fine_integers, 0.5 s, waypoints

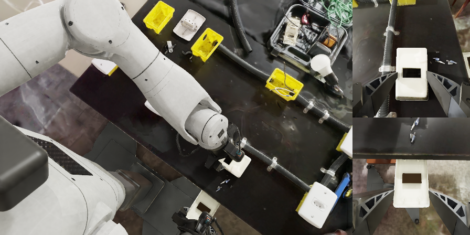R 70 -279 -17, 36 1 -93, 0 -100 -1, 73. L 289 -248 27, 5 -47 -88, -100 0 -6, 72. Camera 134 -152 826, 20 14 -97, 58 -81 0
7044,-27857,-1685,-30837,27,-5676,7253,28931,-24808,2747,19562,-19894,5474,7231

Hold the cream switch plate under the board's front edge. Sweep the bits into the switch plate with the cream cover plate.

7029,-27930,-1715,-30835,-5,-5665,5558,28868,-24726,1758,19580,-19914,5429,5583
